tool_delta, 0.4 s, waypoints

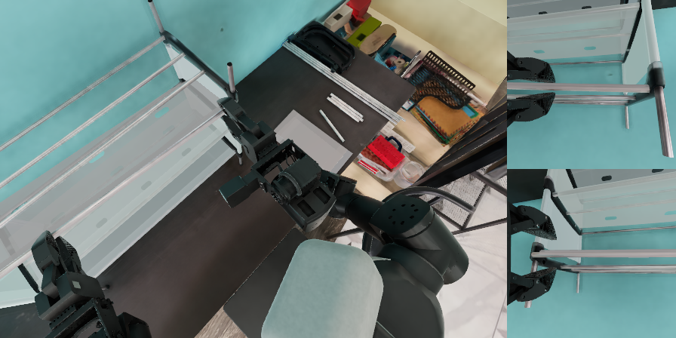R -70 525 337, -60 25 76, -15 -97 20, 51. L -393 516 46, -64 26 72, -17 -97 20, 15. Camera 996, 0 94 34, 100 0 0

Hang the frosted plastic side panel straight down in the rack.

R503501501500500500449 L500500500500500500485
